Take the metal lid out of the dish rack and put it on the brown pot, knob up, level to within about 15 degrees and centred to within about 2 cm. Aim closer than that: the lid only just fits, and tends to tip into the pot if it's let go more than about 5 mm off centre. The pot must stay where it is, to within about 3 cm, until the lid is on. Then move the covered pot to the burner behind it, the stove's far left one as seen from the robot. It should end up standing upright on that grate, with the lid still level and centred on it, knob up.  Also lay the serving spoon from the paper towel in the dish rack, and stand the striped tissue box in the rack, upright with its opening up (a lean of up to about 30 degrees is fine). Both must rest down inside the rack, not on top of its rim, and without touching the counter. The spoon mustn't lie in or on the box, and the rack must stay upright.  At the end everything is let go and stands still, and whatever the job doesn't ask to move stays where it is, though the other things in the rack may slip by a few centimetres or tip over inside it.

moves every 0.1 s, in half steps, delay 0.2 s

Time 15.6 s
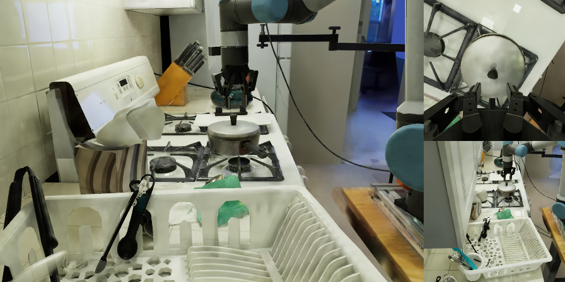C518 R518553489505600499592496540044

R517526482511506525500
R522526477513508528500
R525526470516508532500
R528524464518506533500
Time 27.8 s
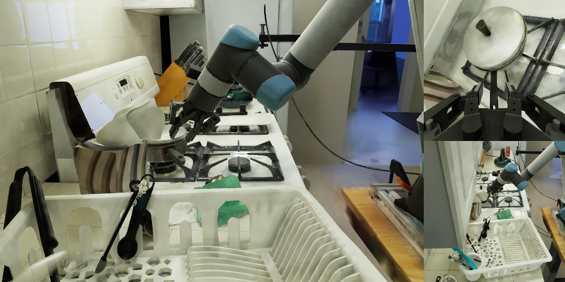C518 R480566459451583528584537539038

hold
R502502496498502499500
R497506488493506497500
R493512472484512492500
R487514457476520491500
R489516444469528486500
R489516433466532482500
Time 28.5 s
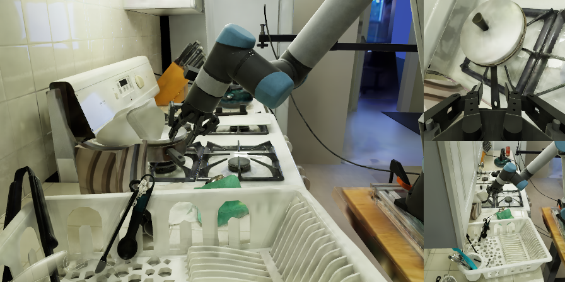C518 R479568456455586525587536532038

R493512424465536479500
R499508418469540477500
R504502416472542474500
R510496417475540473500
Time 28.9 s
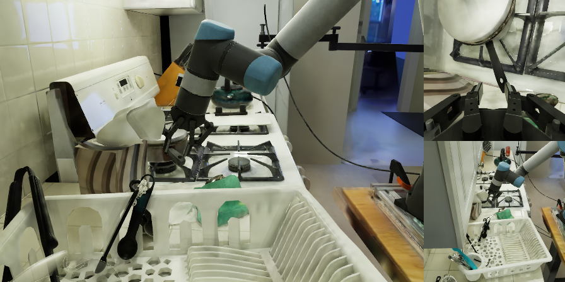C518 R478571444470594513595530506038

R515492421480538473500
R518488429483536475500
R517486440489530477500
R515488454492522483500
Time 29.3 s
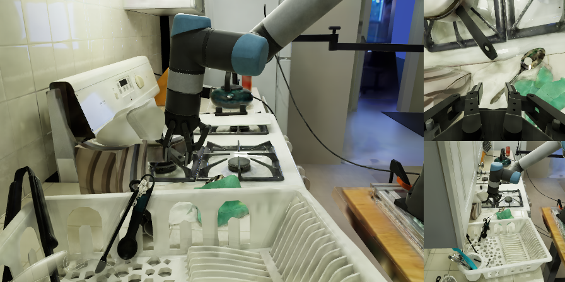C518 R481571429489599503597511478038

R509490471496512489500
R502494486500506496500
R498496495
R496496498
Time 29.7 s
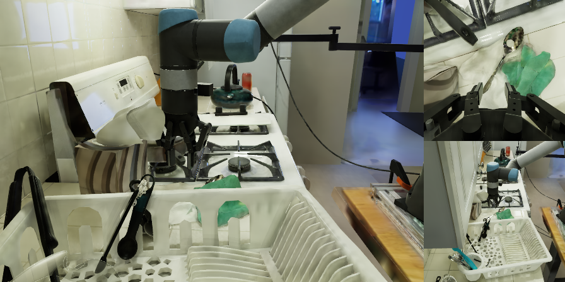C518 R484570421500600499594500465038

R496496498
R496496498
hold
hold
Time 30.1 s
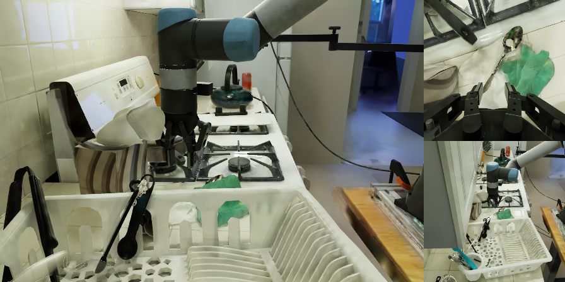C518 R483569421500600500593500464038

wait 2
R500510500500512500484
R499520502500524500484
R499530502500538500485
R499534502500542500500
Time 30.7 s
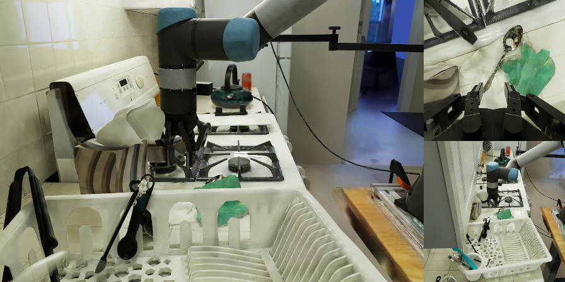C518 R483570421500600500592500461030

R502526501500530500500
R502528501499530497500
R502532501499532497500
R502530501499528497500
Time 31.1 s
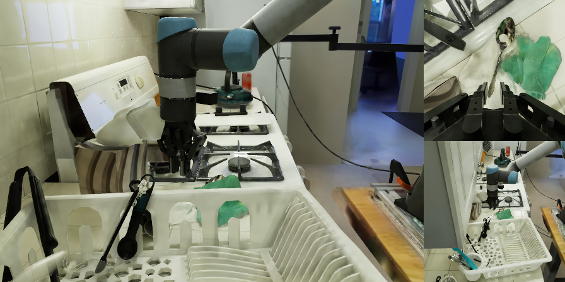C518 R483574421499600500581501441022

R502528501500520500500
R502532501500518500500
R504534500500518500500
R504534500499510497500
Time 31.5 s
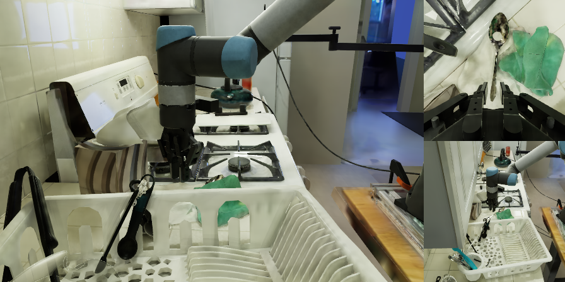C518 R482578421500600500571500429022

R504536500
R502534501
R502528501
R504526500
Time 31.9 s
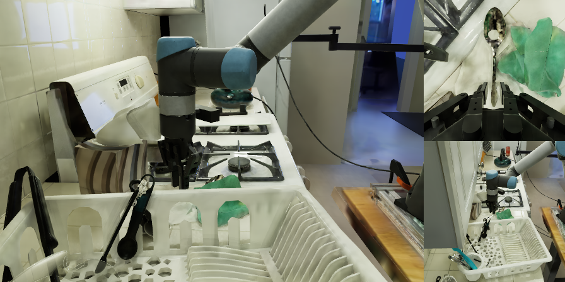C518 R482583421500600500566500425022

R504526500
R504524500
R502518501
R504512500
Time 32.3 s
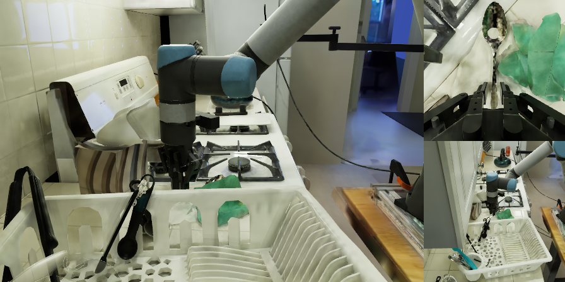C518 R483586421500600500566500425022

R504508500500502500478
R504506500500502500478
R502506501500502500479
R502504501500500500492
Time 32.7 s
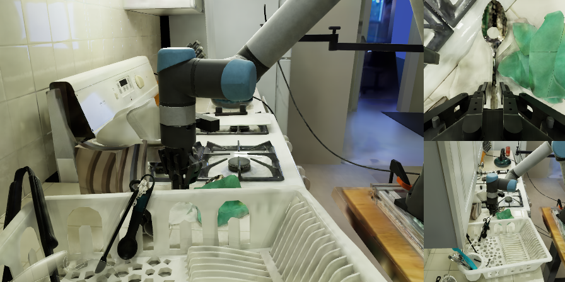C518 R483587421500600500566500425015

R502504501500500500491
R502504501500500500492
R503504499
R503504499
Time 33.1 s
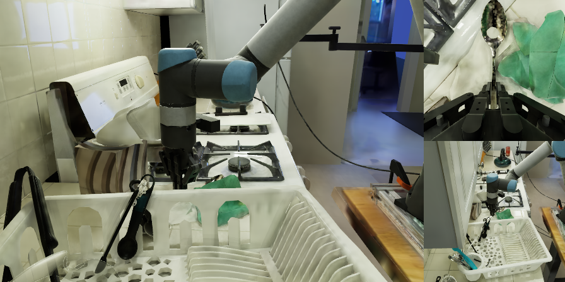C518 R482588421500600500566500425009

R503504499
R503504499
R503492499
R503480499
R502470501
R502468501
R502464501
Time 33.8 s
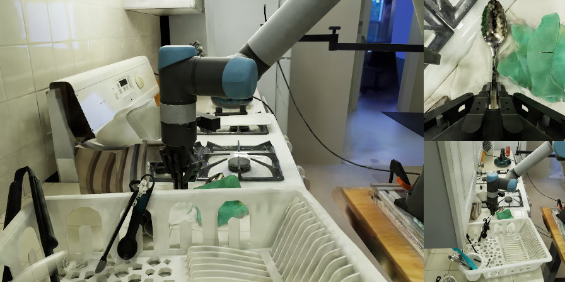C518 R483586421500600500566500425009

R502464501
R499462502
R501464503
R504462502
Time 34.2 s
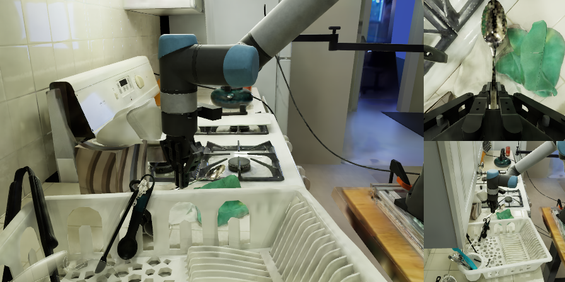C518 R484581421500600500566500425009

R505462503
R505462503
R507464503
R508464502
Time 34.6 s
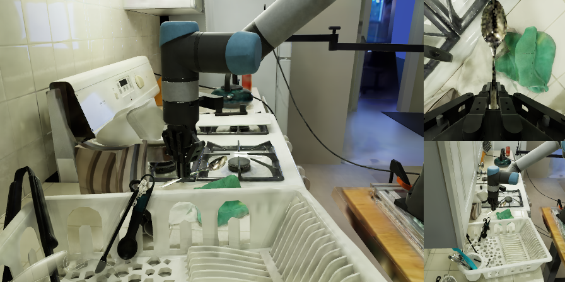C518 R485574421500600500566500425009

R510464502
R510464502
R510464502
R510464502
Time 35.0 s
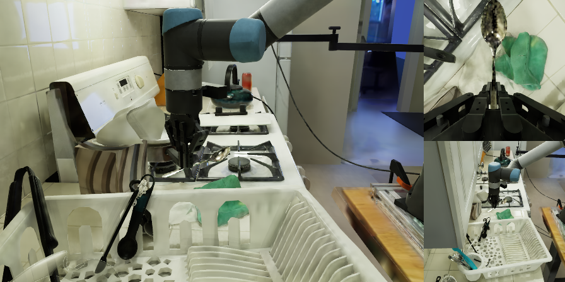C518 R486569421500600500566500425009

R510464502
R510464502
R510464502
R510464502
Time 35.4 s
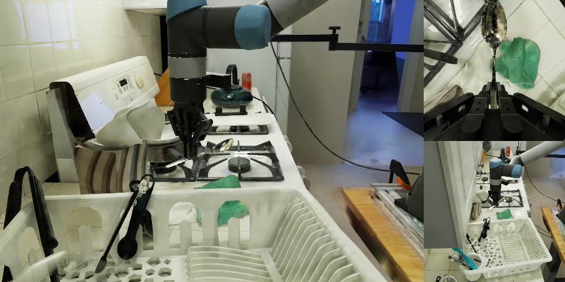C518 R488564421500600500566500425009

R508468502
R504480502
R501490503
R498494504
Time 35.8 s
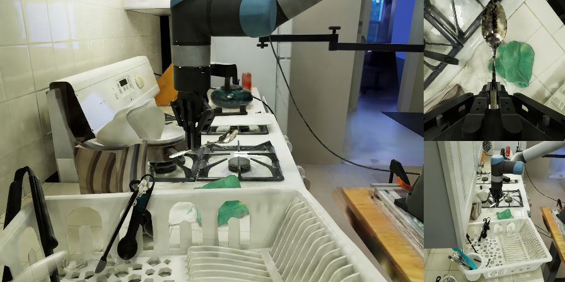C518 R491558420500600500566500425009

R498494504
R499496502
R499496502
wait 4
R500498480500494500492
R501496423500476500492
R511492344500454500492
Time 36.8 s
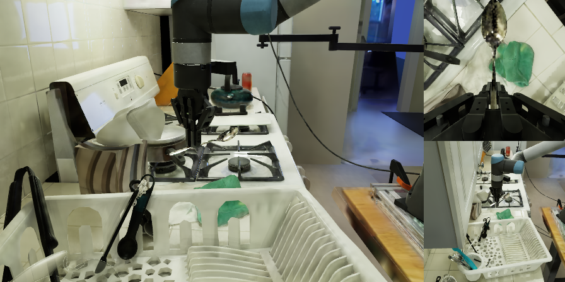C518 R490557421500600500566500425009

R529488273500432500492
R558486234501418498492
R588486221501410498492
R614488236501412498492
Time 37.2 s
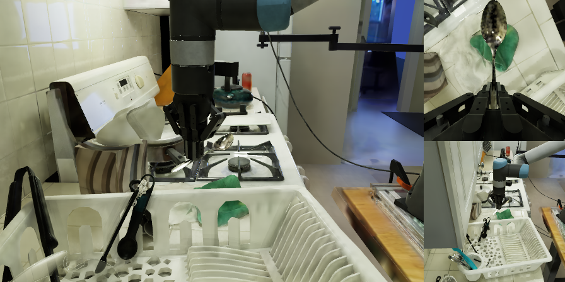C518 R493555392499600500586501448009

R626490272498420499492
R616492327498434499492
R583496393500458500492
R540500452501480498492
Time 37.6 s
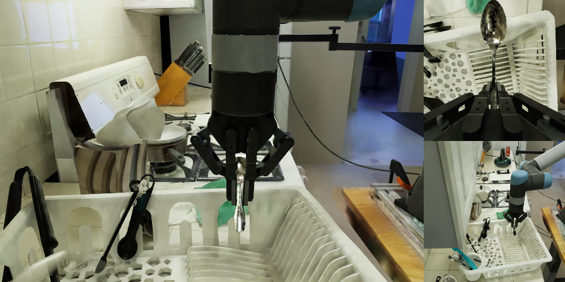C518 R512553347500600500600500499008

R512502488
R503502499
R504504497
R503504499
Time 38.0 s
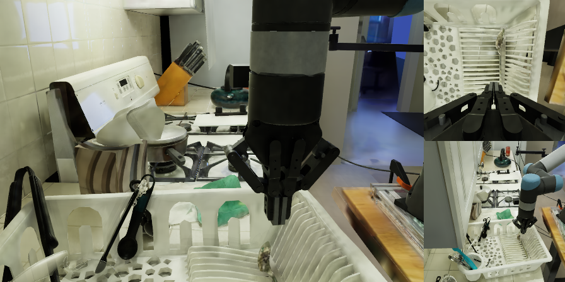C518 R520552337500600500599500512001

R503504499
hold
hold
hold
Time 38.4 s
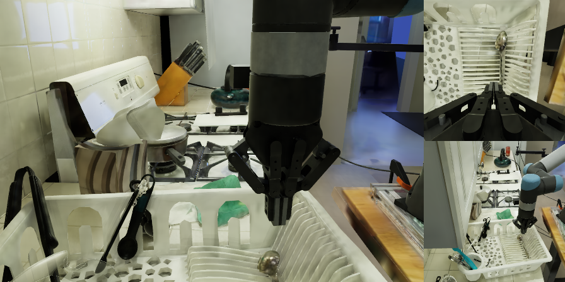C518 R520552337500600500599500512001

R501514498
R501524498
R501524498
R502524501
R500528500
R500528500
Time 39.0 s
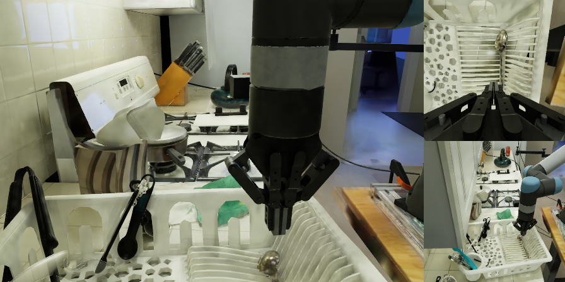C518 R520555337500600500599500512001

R501526498
R501528498
R500526500
R500526500
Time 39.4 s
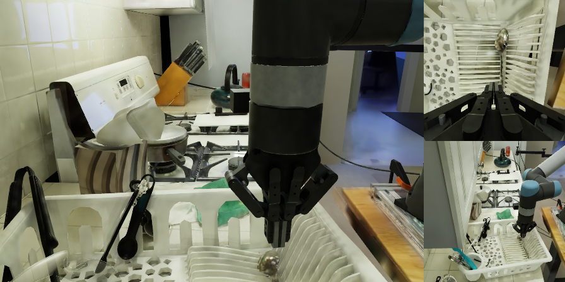C518 R520560337500600500599500512001

R502528501
R500526500
R500528500
R500528500
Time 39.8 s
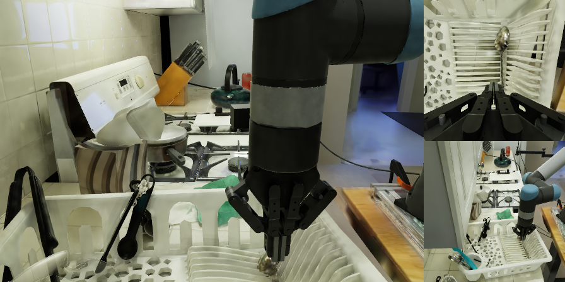C518 R520565337500600500599500512001

R500526500
R500526500
R500528500
R500528500
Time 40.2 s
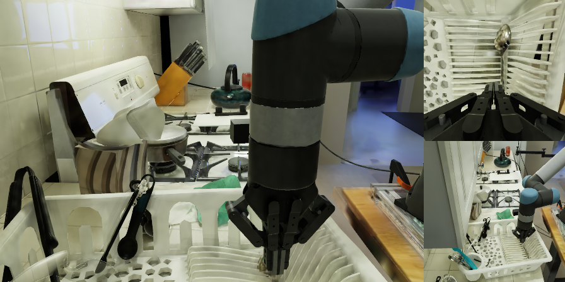C518 R520569337500600500599500512001

R500526500
R500528500
R500526500
R500526500
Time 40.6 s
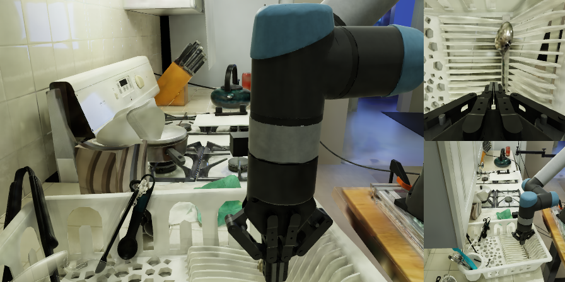C518 R520574337500600500599500512001

R500528500
R502524501
R500520500
R500516500
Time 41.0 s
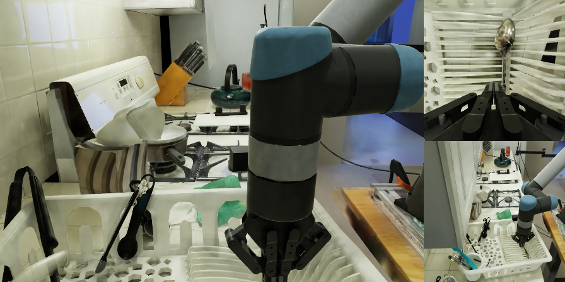C518 R520579337500600500599500512001

R500514500
R500506500
R500502500500500500520
R500502500500500500520
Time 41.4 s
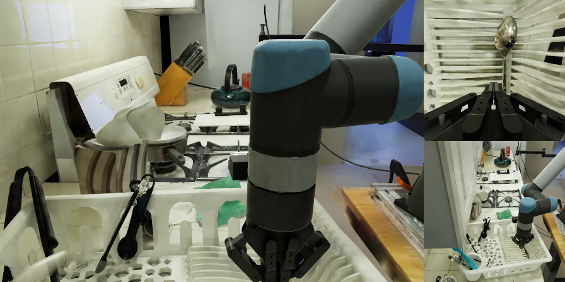C518 R520581337500600500599500512001

R500500500500500500519
R500500500500500500508
hold
hold
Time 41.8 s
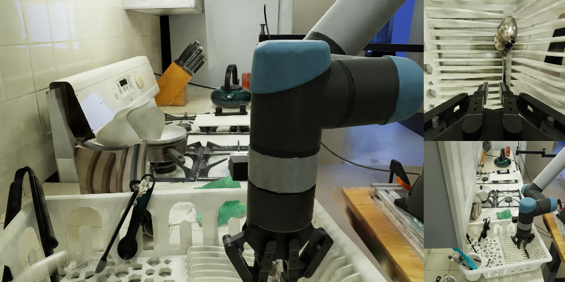C518 R520581337501600500599499512021

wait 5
R500488500
R500476500
R500468500
R498466499499500502537
R498464499499500502537
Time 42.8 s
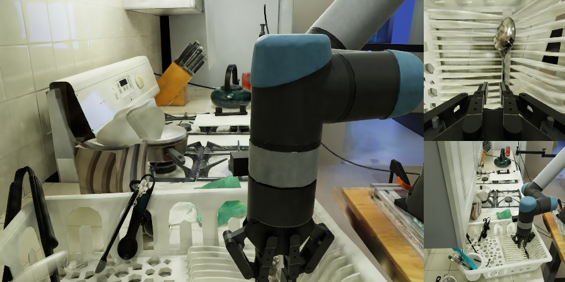C518 R520580337501600500599499512021

R498462499499500502536
R498464499500500500524
R498464499500488500513
R498464499500476500500
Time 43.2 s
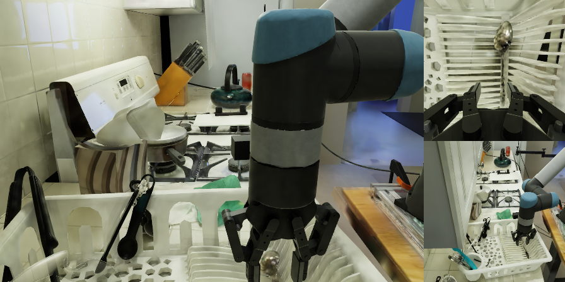C518 R520574337500600500599500512045

R498470499499476502500
R498470499499474502500
R498466499499470502500
R498470499500472500500
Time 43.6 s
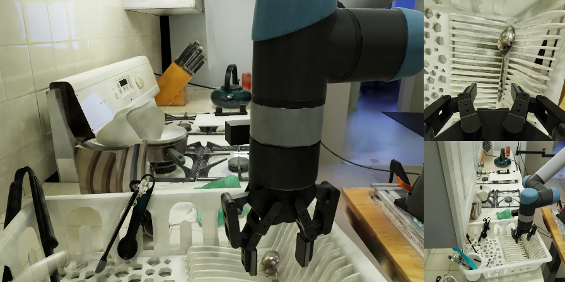C518 R520569337501600500597499523058

R498470499500474500500
R498470499500470500500
R498472499499474502500
R498472499499472502500
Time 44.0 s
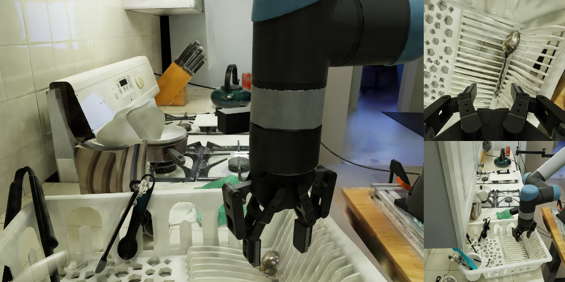C518 R520564337501600500591499541058

R500470500499470502500
R500472500500474500500
R500472500500474500500
R498468499500472500500
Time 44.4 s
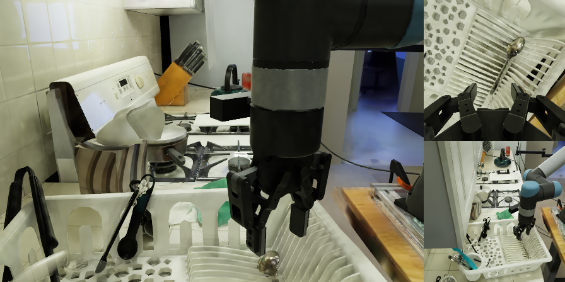C518 R520560337501600500582500557058

R498472499499472502500
R498474499499478502500
R500476500499478502500
R499480502502484501500
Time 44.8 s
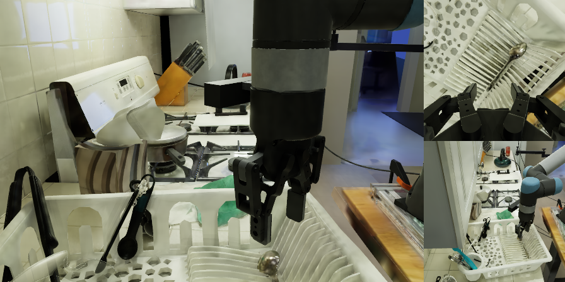C518 R520556337501600500573499569058

R499488502502492501500
R498494499
R500496500
R500496500
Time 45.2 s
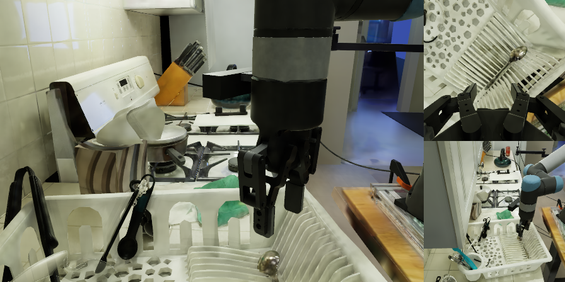C518 R520553337501600501566499575058

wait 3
R485500508498500504500
R447502537496500509500
R397504584495498520500
R354506637498498528500
R333506687501496536500
